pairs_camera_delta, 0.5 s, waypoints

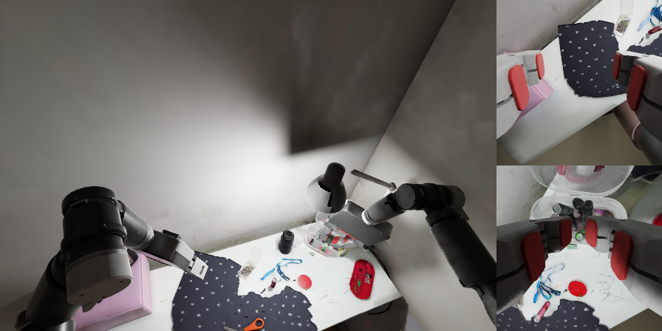R 304 276 886, -13 50 86, 82 54 -18, 24. L -183 275 658, 5 54 84, 93 28 -23, 104. Base. Camera 905, 1 -69 -72

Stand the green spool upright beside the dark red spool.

R: position x=+1 y=+1 z=+2 rotation rx=-1.0 ry=-0.3 rz=+0.4 grip=-1 | L: grip=+1 | base forward=+0 left=+0 turn_left=+0.0
